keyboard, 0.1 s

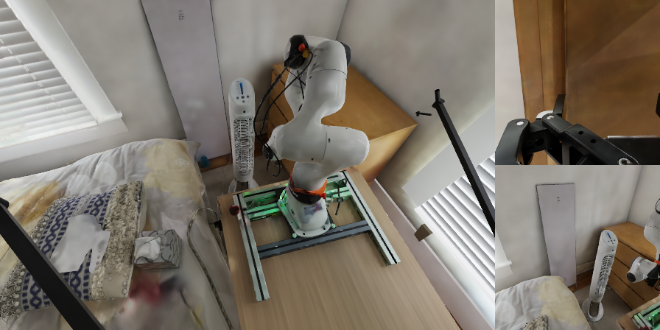R 394 945 804, 90 25 35, -23 97 -10, 89. Camera 958, 0 81 58, 100 0 0

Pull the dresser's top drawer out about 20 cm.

-
